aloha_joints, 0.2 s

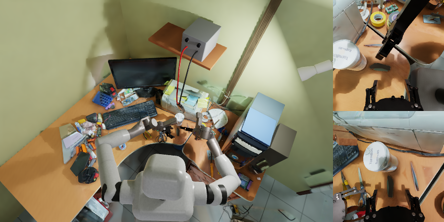R joints 25 38 -30 -91 99 48 -34, 517 -157 80, 47 46 -75, 0 -85 -52, 67. L joints -71 24 95 -76 -52 29 -29, 481 -60 83, 11 -64 -76, -98 -17 0, 66. Camera -113 4 1356, 53 -1 -85, 2 -100 2
[-1.239, 0.424, 1.656, -1.320, -0.909, 0.498, -0.509, 0.95, 0.432, 0.663, -0.529, -1.582, 1.733, 0.833, -0.592, 0.95]

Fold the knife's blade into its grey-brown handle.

[-1.219, 0.428, 1.623, -1.336, -0.881, 0.519, -0.504, 1.00, 0.429, 0.665, -0.529, -1.589, 1.734, 0.836, -0.600, 1.00]
